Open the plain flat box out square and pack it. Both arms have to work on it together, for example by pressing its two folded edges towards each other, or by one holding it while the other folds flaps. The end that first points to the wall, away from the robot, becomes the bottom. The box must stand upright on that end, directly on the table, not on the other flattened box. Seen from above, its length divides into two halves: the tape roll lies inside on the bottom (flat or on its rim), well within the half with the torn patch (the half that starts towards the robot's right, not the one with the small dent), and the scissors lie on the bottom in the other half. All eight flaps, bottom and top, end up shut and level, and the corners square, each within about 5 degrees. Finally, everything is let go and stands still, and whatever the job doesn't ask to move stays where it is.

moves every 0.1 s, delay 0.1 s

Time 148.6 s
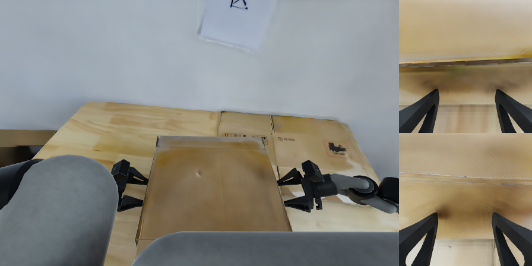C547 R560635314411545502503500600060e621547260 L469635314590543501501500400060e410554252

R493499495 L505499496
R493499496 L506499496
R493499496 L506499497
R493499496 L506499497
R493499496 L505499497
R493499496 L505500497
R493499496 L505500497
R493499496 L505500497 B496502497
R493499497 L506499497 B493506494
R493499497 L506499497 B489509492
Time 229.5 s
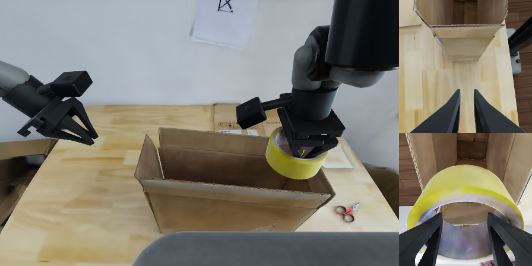C547 R544578305515598490510508599049e598502268 L446580315556583494490499400014e420506233

R490496505503500499518 L501496502
R491496505503499500518 L500497501
R493497503502500500518e491492502
R495498501500500499518e490490500
R494496504502499499518
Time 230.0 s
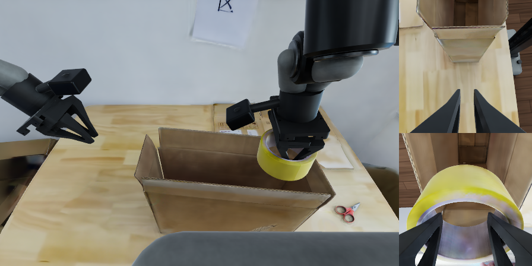C547 R541579305516598490511508599049e594501271 L447579315557582494491500400014e420506233

R492495505503499500518
R493496503502500500518e491491500
R496498502501500500518e492491497
R498495504502499500518
R497494504503499500518
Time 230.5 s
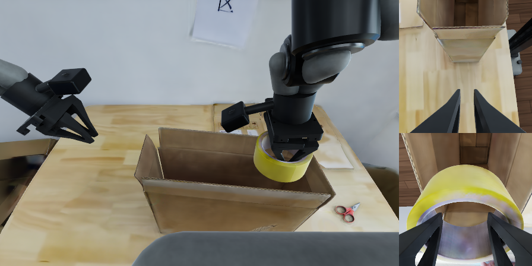C547 R539579305516598490511508599049e591498272 L447579315557582495491500400014e420506233

R498495504503500500518
R498495503502500500518
R499496502501500500518
R500498501501500500518
R500498501501500500518
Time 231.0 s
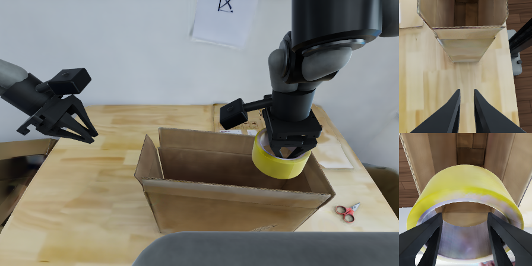C547 R538578306516598492510506599049e591498271 L447579315557582495491500400014e420506233

R500498501500500500518
R500498500500500499518
R500499500501500499518
R501499501501500500518
R500500500500500500518
R499500500499500500518
R499500500500499500518
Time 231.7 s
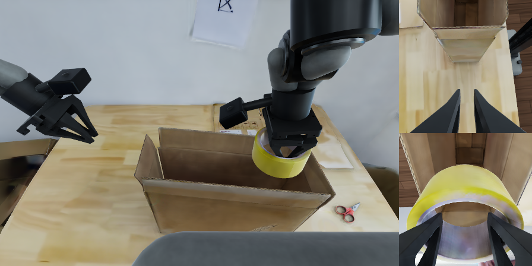C547 R538578306517598492510506599049e591499273 L447579315557582495491500400014e420506233

R500515500500500500518
R500530499500500499518
R500527495498500500518
R498527494497499500518e495508512
R499530496499499499518e492509514
R499524499499500499518
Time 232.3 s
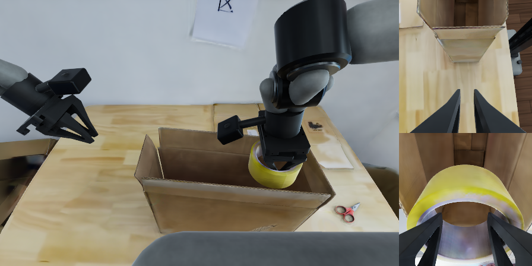C547 R539591306519598494510505599049e590505279 L447579315557582495491500400014e420506233

R496524498499499500518
R499532499499500500518e492513515
R499530497498500500518e490507511
R499529497499500500518
R495530502501499500518
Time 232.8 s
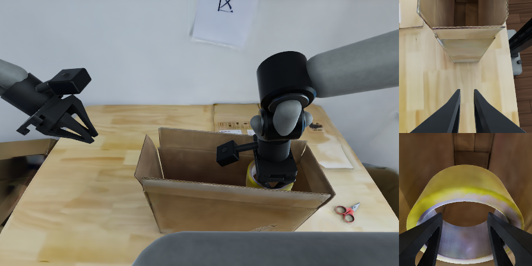C547 R539604307520598494509504599050e587512286 L447579315557582495491500400014e420506233

R497536498499500500518e490517516
R498538494497500500518e488516514
R498535499499500500518
R496534501500500501518
R497538495499500500518
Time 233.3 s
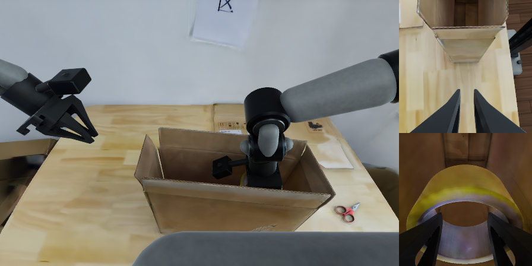C547 R539621308520598494509504599050e583521293 L447579315557582495491500400014e420506233

R498539495499500500518
R498543487495500500518e490527512
R497537496498499500518e489523510
R497535502501499500518
R496536498500499501518
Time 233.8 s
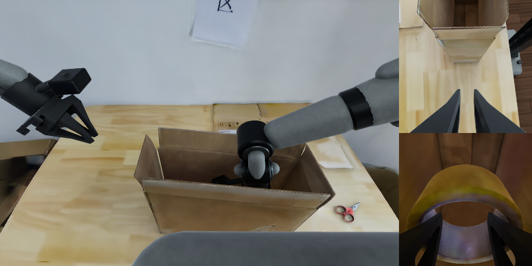C547 R539639307522597493510505599050e580534298 L447579315557582495491500400014e420506233

R498538495499500500518
R498536498499500500518
R496532498500499500518
R497519497499499500518
R497515497499500501518
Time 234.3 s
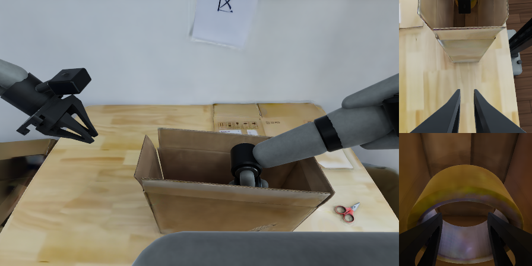C547 R539655306523597492509506599050e577546300 L447579315557582495491500400014e420506233

R498516499500500501518e500515499
R500517499500500500518e500517499
R499514495499500500518
R499510498499500500518
R499508500500500500518
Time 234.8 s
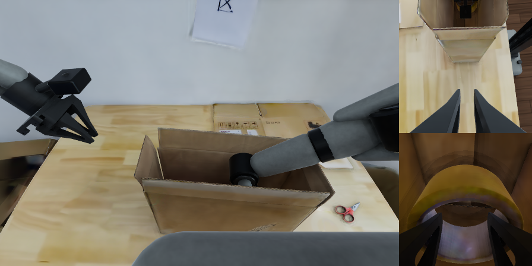C547 R539661306523597493509505599050e576551300 L447579315557582495491500400014e420506233

R499507499500500500518
R499507498499500500518
R499506499499500501518
R498506499500500501518
R498507498500500501518
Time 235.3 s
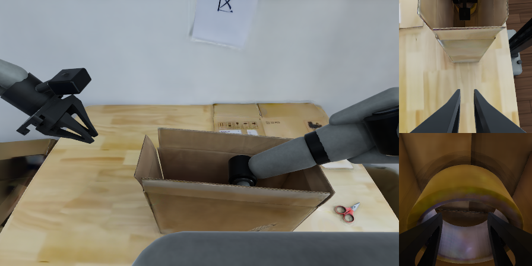C547 R539663307523597493510505599050e575553300 L447579315557582495491500400014e420506233

R499506498500499500518
R498503500500499500518
R498501499500500500518
R500501499500500500518
R500501498499500500518
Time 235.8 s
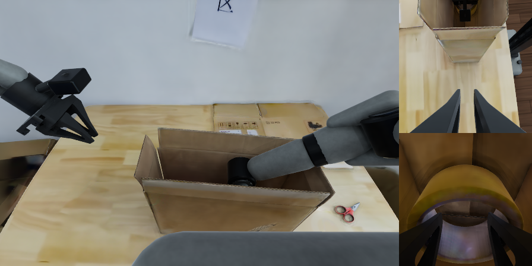C547 R538665307523597493509505599050e575554300 L447579315557582495491500400014e420506233

R500501498499500500518
R500500500500500500518
R500500499500500500518
R500500499500500500518
R500500499500500501486
R500500499500500500486
R500499500500500500488
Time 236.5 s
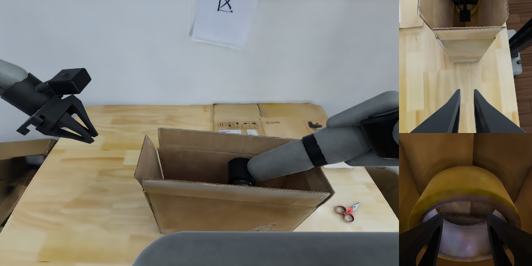C547 R538665306522597493510505599037e575554300 L447579315557582495491500400014e420506233

hold
hold
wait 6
R500484500
R500468500
R501453502
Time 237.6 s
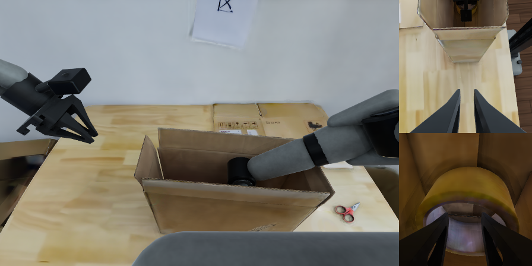C547 R537660304521597491508507599036e576550299 L447579315557582495491500400014e420506233

R503448507
R504443505501500501500
R503441504
R504439504
R502439504502501501500
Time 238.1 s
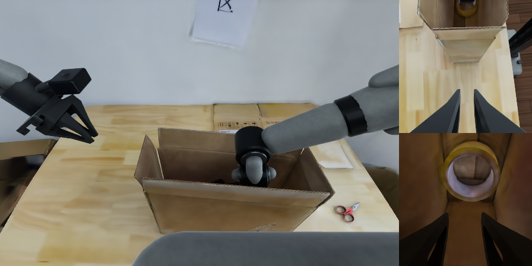C547 R537633306520598492508506599036e582530296 L447579315557582495491500400014e420506233

R503439502
R505439503
R503438504501501500500
R503438503
R506440503502500501500e504450457
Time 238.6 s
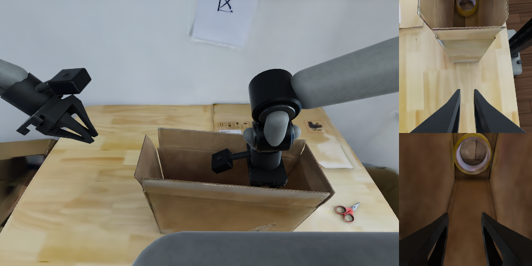C547 R537604305518598491509507599036e586509283 L447579315557582495491500400014e420506233

R509442503e504453450
R520449504503500504500
R531457502503500506500
R539470500502502506500
R536479500502501505500
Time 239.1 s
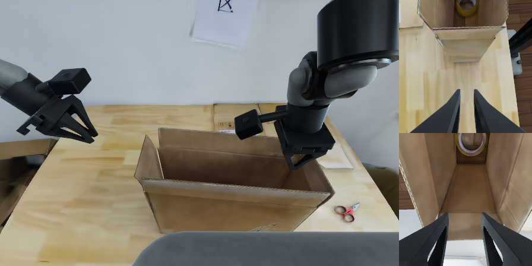C547 R549581306511599493510506599036e593494257 L447579315557582495491500400014e420506233

R534485498501500505500
R534491497501500505500
R536495498502501505500
R537499498501501504500
R524498501501501502500
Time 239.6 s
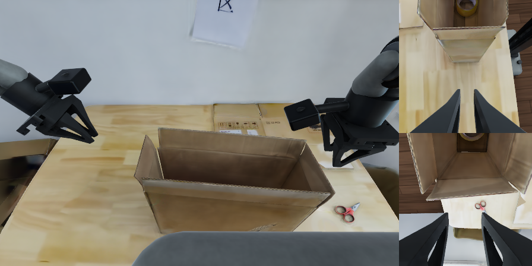C547 R566579304504600493508507599036e600498235 L447579315557582495491500400014e420506233

R524498501502501503500
R529501498501499503500
R540502497501502504500
R526500500501501503500
R523504502501498503500
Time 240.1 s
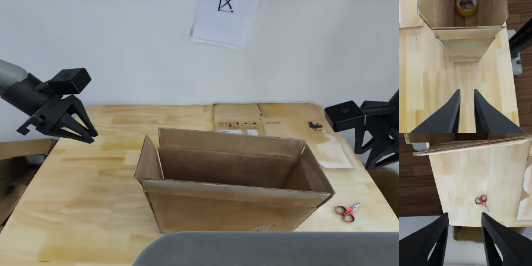C547 R580580303498600495510506599036e603503224 L447579315557582495491500400014e420506233

R528509503501496502500
R536513502500497503500
R533519502499495503500
R529524505500492502500
R527527507500492502500
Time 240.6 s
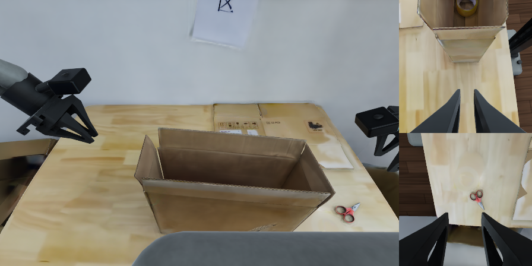C547 R594586305494600496498504600036e605506222 L447579315557582495491500400014e420506233

R518518504500495501500
R517518505500494501500
R518522507500491502500
R529527508499491501500
R517518504499494501500e506504516
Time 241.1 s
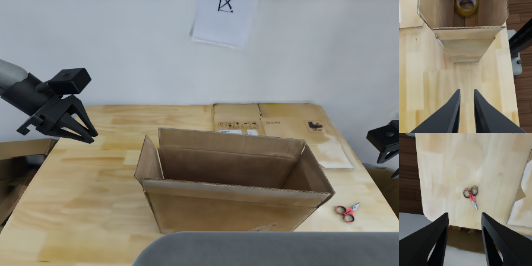C547 R605598308492600495487504599036e606506230 L447579315557582495491500400014e420506233

R515517506500493501500e507505517
R518523506500491503500
R529533502499492502500
R518521503499494501500
R513517507500493502500
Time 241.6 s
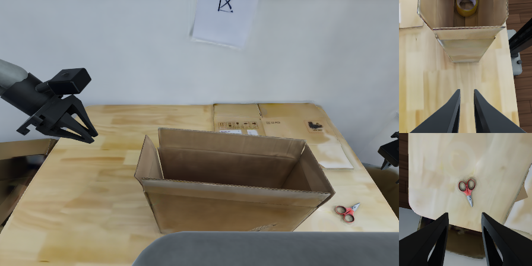C547 R616608311491599494476504597036e609509241 L447579315557582495491500400014e420506233

R517521509501491502500
R527528508500491501500
R515521502499493501500
R510523502499494502500
R509527507500493502500
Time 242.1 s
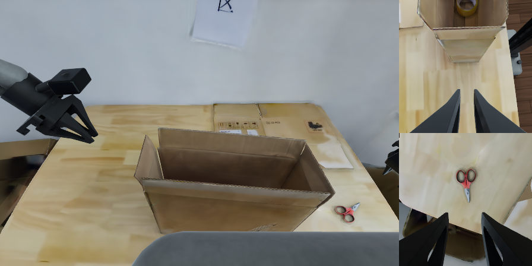C547 R624617315488599495462500593036e610515254 L447579315557582494491500400014e420506233

R516534506499494501500
R506538499498496502500
R501540498
R499537500500498501500
R499525500e503517509
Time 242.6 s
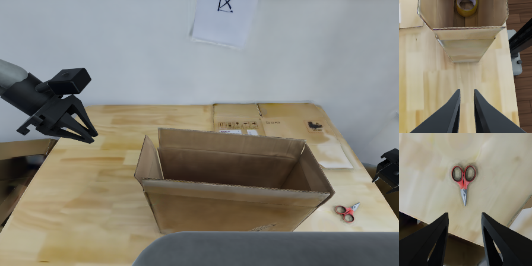C547 R628634317487599494457500590036e610524264 L447579315557582495491500400014e420506233

R500520499e503514505
R500519499
R502521496
R502518498
R499514501
